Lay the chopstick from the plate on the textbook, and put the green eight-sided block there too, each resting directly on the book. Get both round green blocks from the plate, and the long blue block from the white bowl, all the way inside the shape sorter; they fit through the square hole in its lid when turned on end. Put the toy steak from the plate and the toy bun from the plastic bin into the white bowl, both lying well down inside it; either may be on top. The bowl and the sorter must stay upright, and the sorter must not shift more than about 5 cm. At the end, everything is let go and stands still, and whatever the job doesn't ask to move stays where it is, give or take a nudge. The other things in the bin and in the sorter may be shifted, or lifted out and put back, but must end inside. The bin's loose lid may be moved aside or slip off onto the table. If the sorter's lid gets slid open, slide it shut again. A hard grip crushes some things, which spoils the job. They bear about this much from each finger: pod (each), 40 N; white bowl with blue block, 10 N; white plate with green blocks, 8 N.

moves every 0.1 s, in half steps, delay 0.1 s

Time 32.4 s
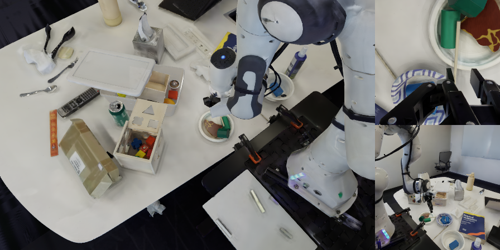C563 R533721383511599513403513481028e547556340

hold
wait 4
R504530506
R507558512500502498500
R509572513
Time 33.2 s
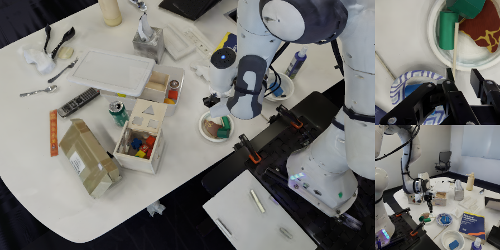C563 R533721382511599512403513482028e547557341

R505590520
R503600524
R499592522
R497582520
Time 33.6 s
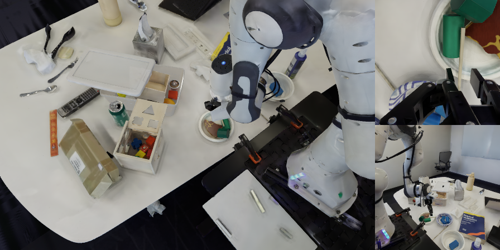C563 R535730383512599511402514483028e542564344

R495560518
R493540516
R491526515
R491520513
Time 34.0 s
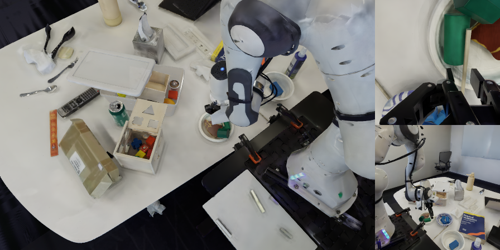C563 R536736384512599512403514483028e538570346

R493518510502500502471
R493518508502500502471
R495516508502500502474
R496514506502500502485
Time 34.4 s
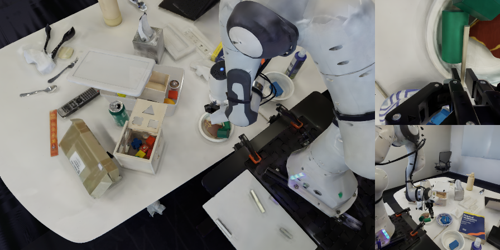C563 R535737385512599512402514483010e537572347

R500510504500500500495
R502506500
hold
hold
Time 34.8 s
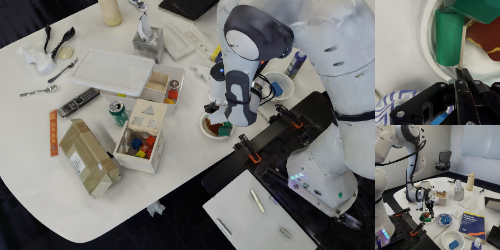C563 R535738385511599513402513482004e537573347

hold
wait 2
R496488496
R490476495
R486466495500488500496
